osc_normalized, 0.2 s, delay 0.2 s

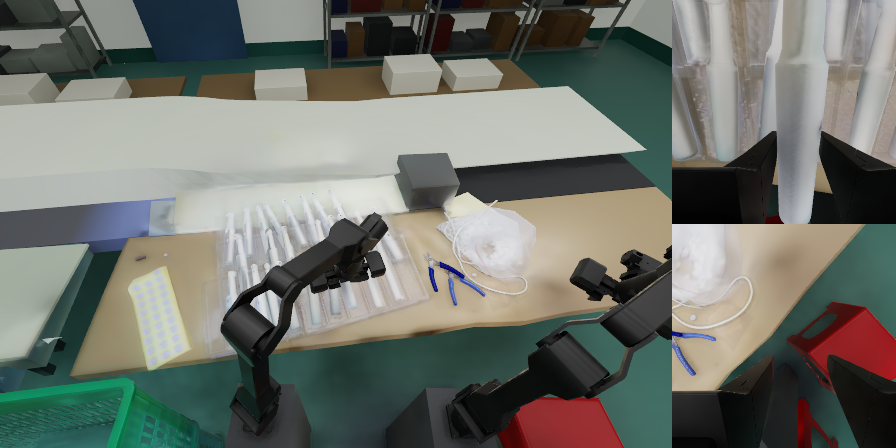R 198 -512 216, 27 -12 -96, -61 -79 -8, 40. L 292 46 116, 19 7 -98, 32 -95 -1, 27. Camera -117 62 843, 64 1 -77, 2 -100 1

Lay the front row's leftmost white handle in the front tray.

[0.000, 0.000, 0.000, 0.000, 0.000, 0.000, 0.06, 0.006, -0.024, -0.015, -0.001, 0.002, 0.003, 1.00]
